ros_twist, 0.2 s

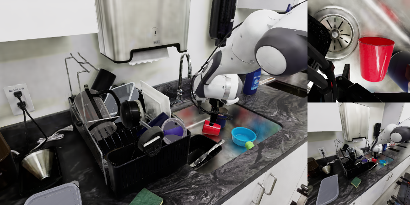R 655 -301 104, 18 -12 -98, 50 -84 20, 88. Camera 184 516 690, 66 -58 -48, -67 -75 -1

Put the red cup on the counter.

twist: {linear: {x: 0.019, y: 0.010, z: -0.021}, angular: {x: -0.03, y: 0.02, z: 0.00}}
gripper: {position: 0.088}
